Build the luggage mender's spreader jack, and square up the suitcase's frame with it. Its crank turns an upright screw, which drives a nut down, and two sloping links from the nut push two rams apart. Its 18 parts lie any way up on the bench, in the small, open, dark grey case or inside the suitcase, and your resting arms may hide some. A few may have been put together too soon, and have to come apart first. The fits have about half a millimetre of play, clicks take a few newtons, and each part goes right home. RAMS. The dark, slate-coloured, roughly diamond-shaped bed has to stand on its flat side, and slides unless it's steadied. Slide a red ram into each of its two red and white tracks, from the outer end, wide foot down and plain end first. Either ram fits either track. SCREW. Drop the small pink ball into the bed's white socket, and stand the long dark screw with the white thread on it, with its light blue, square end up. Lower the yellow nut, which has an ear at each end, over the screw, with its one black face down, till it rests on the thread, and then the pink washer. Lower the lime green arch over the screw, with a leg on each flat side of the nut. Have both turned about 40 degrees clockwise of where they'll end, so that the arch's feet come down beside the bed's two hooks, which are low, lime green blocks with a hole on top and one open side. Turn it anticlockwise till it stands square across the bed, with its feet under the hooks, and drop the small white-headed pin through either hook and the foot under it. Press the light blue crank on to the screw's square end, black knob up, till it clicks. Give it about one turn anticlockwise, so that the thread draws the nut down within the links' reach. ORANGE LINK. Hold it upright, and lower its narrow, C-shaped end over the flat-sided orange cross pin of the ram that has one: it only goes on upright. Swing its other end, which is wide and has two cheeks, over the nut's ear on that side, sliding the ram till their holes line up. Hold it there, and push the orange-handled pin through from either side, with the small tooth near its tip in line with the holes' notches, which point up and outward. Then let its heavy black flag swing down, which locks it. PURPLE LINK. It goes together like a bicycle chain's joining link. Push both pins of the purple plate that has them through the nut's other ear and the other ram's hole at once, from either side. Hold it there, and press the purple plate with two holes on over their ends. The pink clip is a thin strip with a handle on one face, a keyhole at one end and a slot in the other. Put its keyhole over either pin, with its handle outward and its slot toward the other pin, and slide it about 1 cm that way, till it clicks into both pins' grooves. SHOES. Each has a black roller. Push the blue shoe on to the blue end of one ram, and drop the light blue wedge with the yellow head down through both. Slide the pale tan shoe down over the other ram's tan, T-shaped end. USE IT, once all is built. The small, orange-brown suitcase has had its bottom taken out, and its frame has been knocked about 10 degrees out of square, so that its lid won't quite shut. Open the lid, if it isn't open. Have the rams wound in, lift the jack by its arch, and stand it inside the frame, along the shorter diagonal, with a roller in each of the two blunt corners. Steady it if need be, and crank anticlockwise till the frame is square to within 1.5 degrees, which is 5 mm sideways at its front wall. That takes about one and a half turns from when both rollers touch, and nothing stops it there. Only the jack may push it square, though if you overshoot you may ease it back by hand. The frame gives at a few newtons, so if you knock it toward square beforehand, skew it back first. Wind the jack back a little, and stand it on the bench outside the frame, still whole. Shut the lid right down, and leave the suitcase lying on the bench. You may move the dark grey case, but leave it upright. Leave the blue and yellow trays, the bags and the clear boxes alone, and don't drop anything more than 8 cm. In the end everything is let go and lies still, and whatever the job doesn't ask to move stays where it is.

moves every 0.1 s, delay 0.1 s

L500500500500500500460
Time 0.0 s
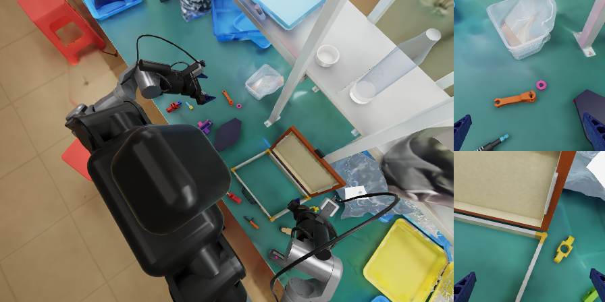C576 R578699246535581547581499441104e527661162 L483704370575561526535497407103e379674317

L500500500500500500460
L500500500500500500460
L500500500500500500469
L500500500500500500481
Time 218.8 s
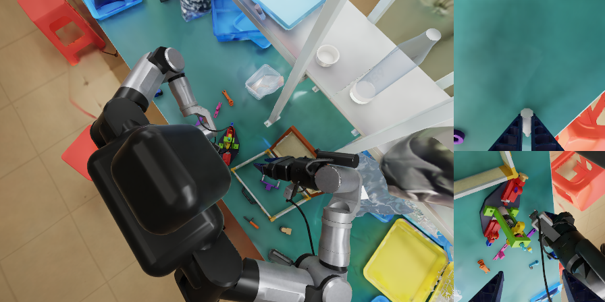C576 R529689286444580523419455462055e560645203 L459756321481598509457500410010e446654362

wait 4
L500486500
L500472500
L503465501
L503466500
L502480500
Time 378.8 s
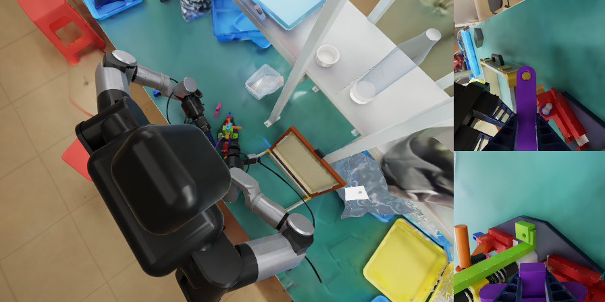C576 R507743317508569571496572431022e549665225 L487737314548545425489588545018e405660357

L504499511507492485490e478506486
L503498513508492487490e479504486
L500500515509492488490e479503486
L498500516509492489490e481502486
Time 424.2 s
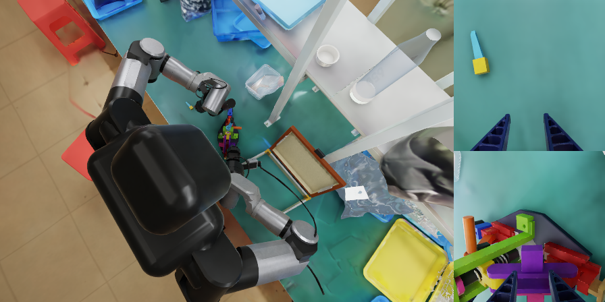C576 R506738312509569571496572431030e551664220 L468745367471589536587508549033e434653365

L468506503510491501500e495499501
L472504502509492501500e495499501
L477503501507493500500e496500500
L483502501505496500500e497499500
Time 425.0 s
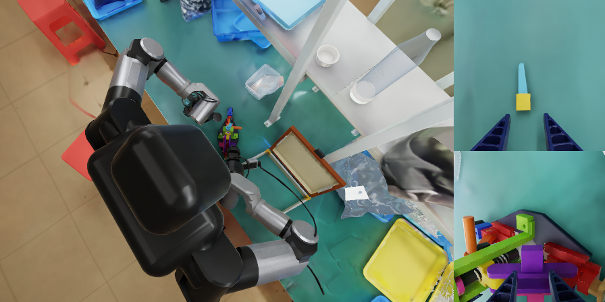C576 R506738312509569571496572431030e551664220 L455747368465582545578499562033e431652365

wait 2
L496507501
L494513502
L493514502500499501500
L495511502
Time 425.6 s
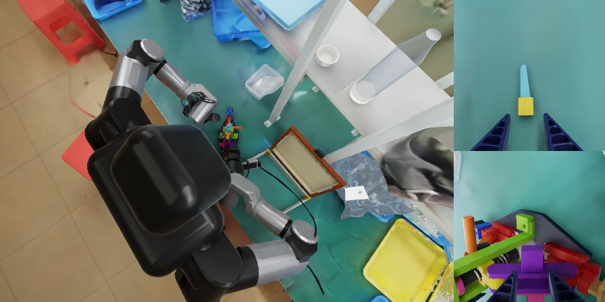C576 R506738312509569571496572431030e551664220 L453751369465582545578499563033e430653365

L497507502
L498506502
L499507501e505499500
L499507501e505499500
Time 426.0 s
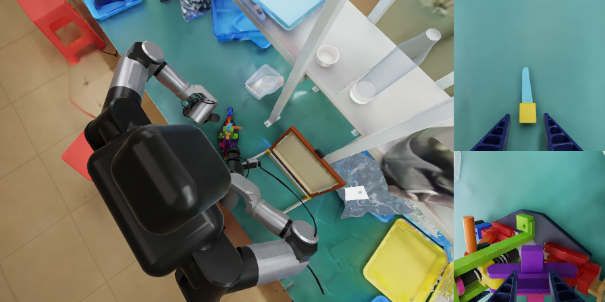C576 R506738312509569571496572431030e551664220 L452754369464582545578499563033e431655365

L501505502
L501504502
L500505502
L499504501
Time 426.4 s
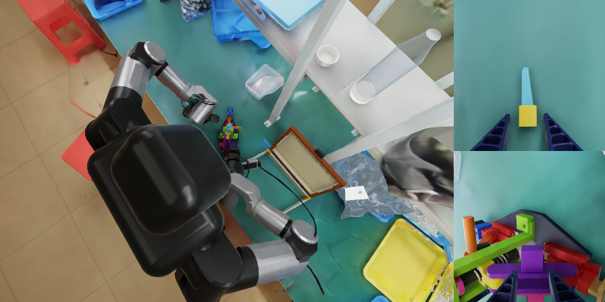C576 R506738312509569571496572431030e551664220 L452756370465582545578499563033e432655364

L499503500500500500468
L500501500500500500468
L500501500500500500481
L500501500500500500486
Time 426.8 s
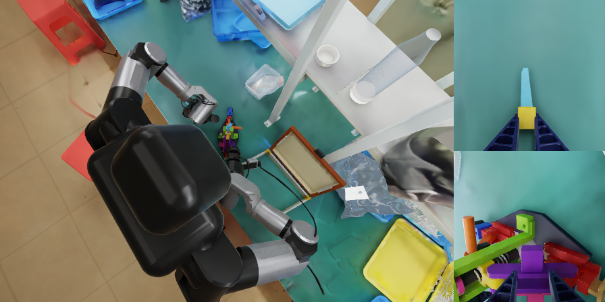C576 R506738312509569571496572431030e551664220 L452756370465582545578499563015e431654365

L500501500500500500486
L500500500500500500486
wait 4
L500480500
L500460500
L504450501
L505450499
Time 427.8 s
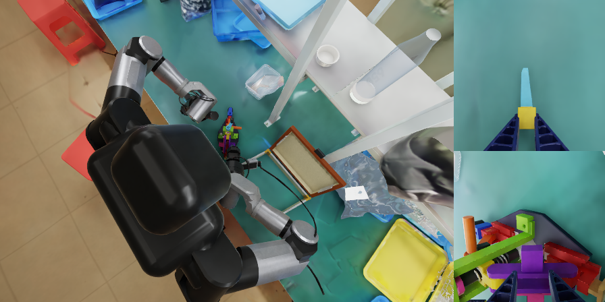C576 R506738312509569571496572431030e551664220 L451744370464582545578500563015e429649367

L504470500
L504490501
hold
Le503496501
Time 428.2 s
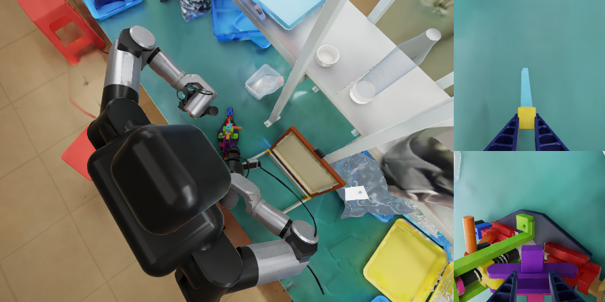C576 R506738312509569571496572431030e551664220 L451737370464582545578499563015e428643368

Le503496501
hold
hold
hold
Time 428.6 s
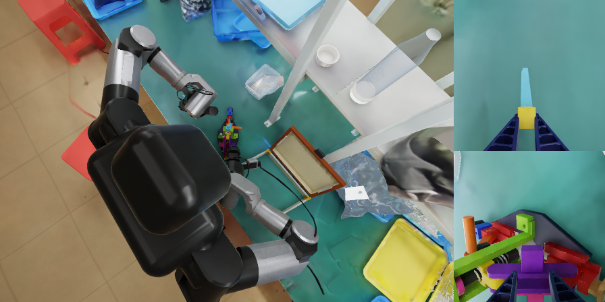C576 R506738312509569571496572431030e551664220 L452737370465582545578499563015e428643368

L501502497498499500490e499499500
L503507489495498497490e496501500
L507513480491495493490e490503499
L509517469486493490490e484505498
L514517462483490487490e479507497
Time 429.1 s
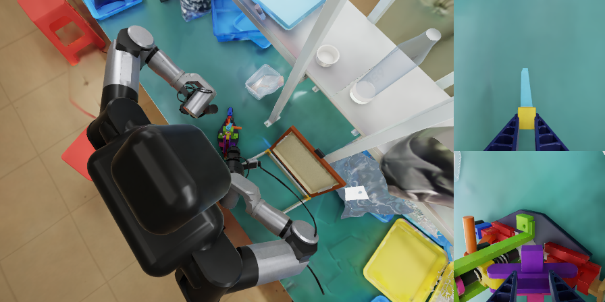C576 R506738312509569571496572431030e551664220 L454741362470590532574501567015e424644368

L520515457481488485490e476507496
L527510458480487482490e473506495
L534502462480485479490e470503493
L538493469482483478490e468500492
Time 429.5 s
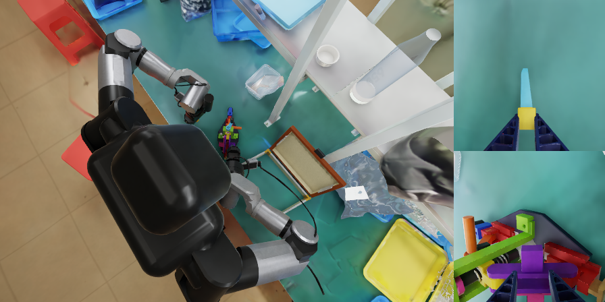C576 R506738312509569571496572431030e551664220 L465745345491600501560505580015e414645366

L543484479484482476490e469498491
L545475490486482475490e468495490
L544467502488482475490e470492490
L542461511491482476490e472489490
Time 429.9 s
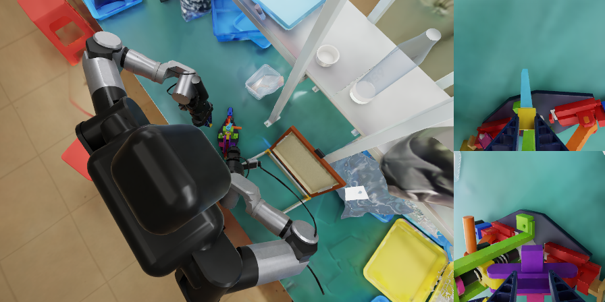C576 R506738312509569571496572431030e551664220 L484735340529594482540505592015e401644362

L537458520494483477490e475487490
L533455524496485478490e478486490
L527455528498487480490e481486491
L522456527499488482490e484486492
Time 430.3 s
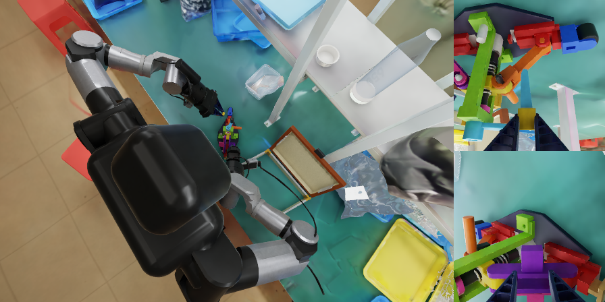C576 R506738312509569571496572431030e551664220 L498717349561578486520502598015e392638359

L517461525499490484490e488487494
L513467520500492487490e491489495
L508476516501494492490e494492497
L505486508500497495490e497495498
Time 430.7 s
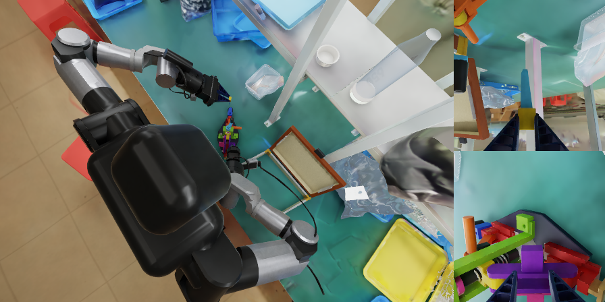C576 R506738312509569571496572431030e551664220 L504703358575566494508499600015e388634356

L502494503e499498499
hold
hold
hold
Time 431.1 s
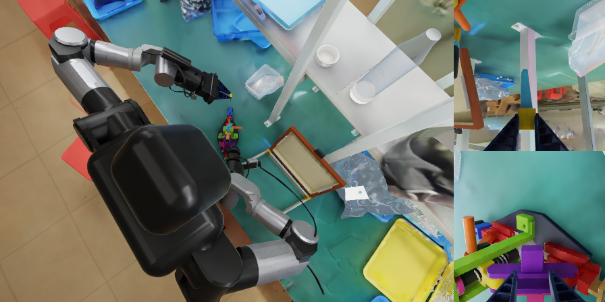C576 R506738312509569571496572431030e551664220 L504702359577564495507499600015e387634356

hold
L500505504e500505500
L499520511500498499490e500518498
L498540514500497499490e501534494
L498556508e505545492
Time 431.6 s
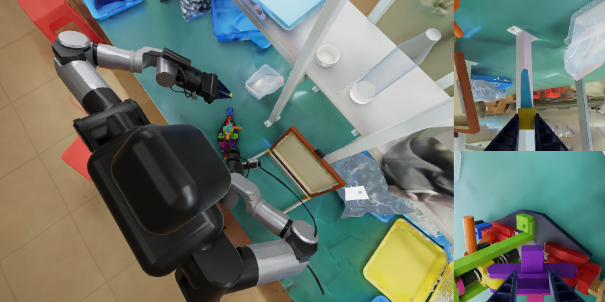C576 R506738312509569571496572431030e551664220 L504709362577563496506498600015e388641355

L500562497e509546491
L502556488499501501490e512539492
L502538487499502502490e510525495
L502515494e505511498
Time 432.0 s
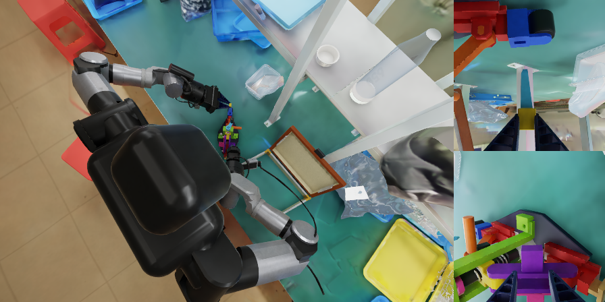C576 R506738312509569571496572431030e551664220 L504731359577564495507499600015e390654352

L502503499
hold
hold
hold
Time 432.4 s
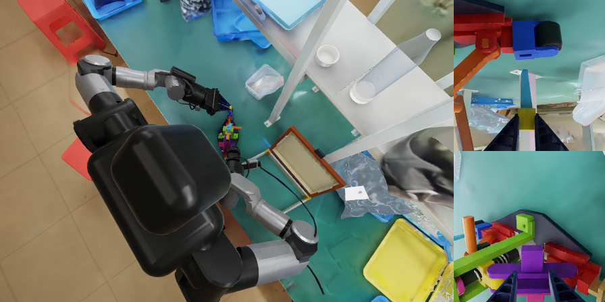C576 R506738312509569571496572431030e551664220 L504731359576564495507499600015e391657352

hold
L498504500
L497507500499501500490
L496508500
L497507501
L499506500
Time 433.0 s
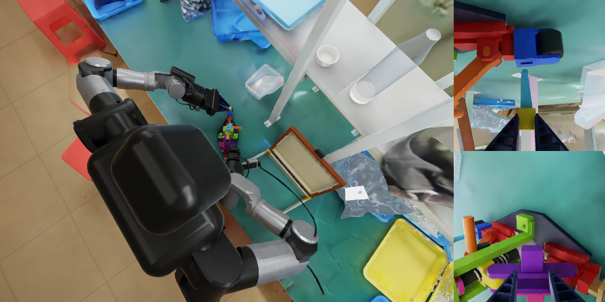C576 R506738312509569571496572431030e551664220 L503734359576564494508500600015e391658351

L499505500
L499505500
L500505499
L500505500
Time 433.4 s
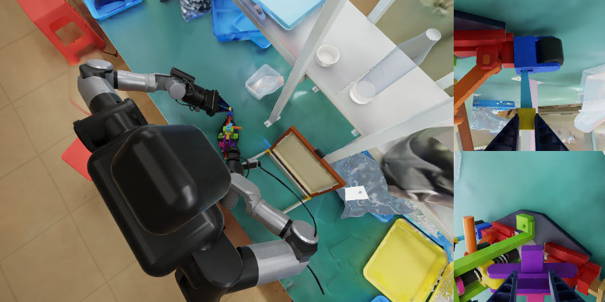C576 R506738312509569571496572431030e551664220 L503736359576564494508500600015e391660350

L500504500
L499502500
hold
hold
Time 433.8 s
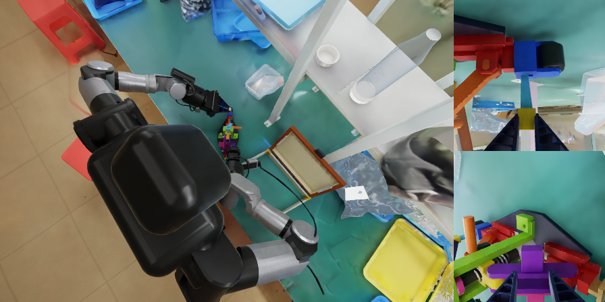C576 R506738312509569571496572431030e551664220 L503737359576564494508500600015e392661349

L500506499500500500507
L499511499
L499513499
L499511499
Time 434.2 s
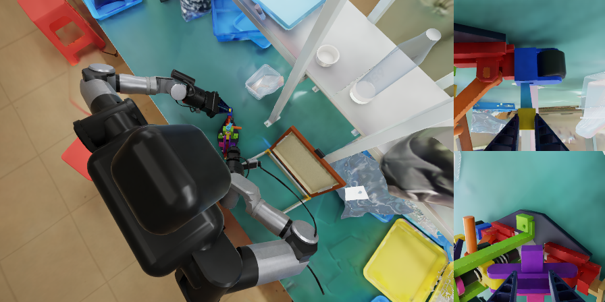C576 R506738312509569571496572431030e551664220 L503740358577564494508500600016e392663348

L499508500
L500507500
L500506500
L500505500
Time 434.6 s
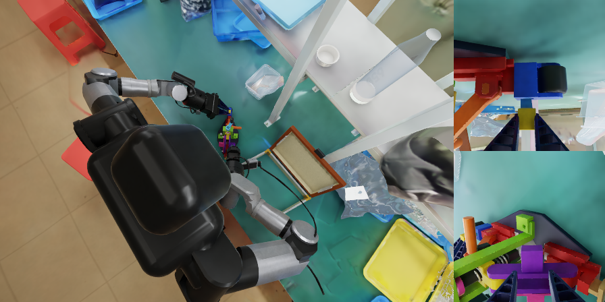C576 R506738312509569571496572431030e551664220 L503743358576564494508500600016e393666346

L500505500
L500505500
L500505500
L500503500
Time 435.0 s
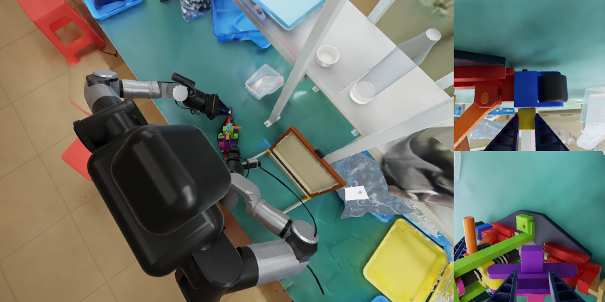C576 R506738312509569571496572431030e551664220 L503744358577564494508500600016e393668345

L499502499
L499502499
L499502499
L499502499
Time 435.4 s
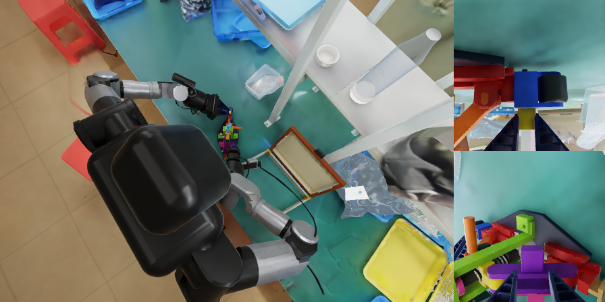C576 R506738312509569571496572431030e551664220 L504744358577564494508500600016e393668345

L498502499
L498502499
L499502499
L499502499
L499502500
L498502500
L498502499
L498502499
R500500500500500500512 L498502499
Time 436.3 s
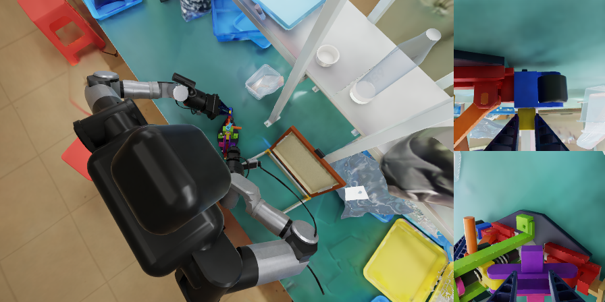C576 R506738312509569571496572431030e551664220 L504744358577564494508500600016e394668345

R500500500500500500512 L498502500
R500500500500500500507 L498502500
L498502499
L498502499
